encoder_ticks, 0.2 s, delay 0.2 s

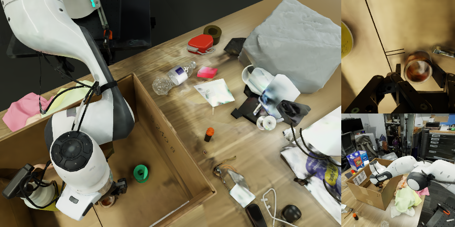R joints 12 74 1 -50 -10 129 4, 789 161 37, 12 -8 -99, -23 97 -11, 52. Camera 876 348 739, -45 3 -89, 7 100 0
2188,2885,2055,1479,1930,3519,2096,52

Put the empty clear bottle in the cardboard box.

2204,2703,2049,1300,1948,3507,2177,66
